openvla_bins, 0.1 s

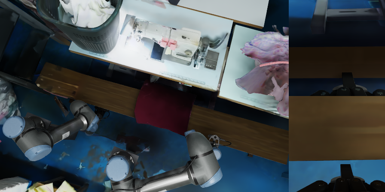R 482 358 1703, 13 -2 99, 95 28 -12, 0. L -351 57 2036, 23 -67 71, 96 27 -6, 0. Camera 2155, 0 -20 -98

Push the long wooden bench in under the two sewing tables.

129 127 129 128 129 127 0 125 125 130 128 128 128 0
